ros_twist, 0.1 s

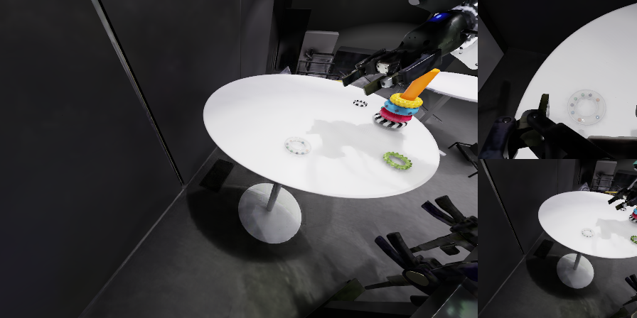R 564 97 194, 28 74 -61, 86 -47 -18, 88. Camera 351 492 328, 62 -30 -73, -43 -90 1

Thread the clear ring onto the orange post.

twist: {linear: {x: 0.017, y: 0.041, z: -0.257}, angular: {x: -0.09, y: -0.34, z: 0.32}}
gripper: {position: 0.088}
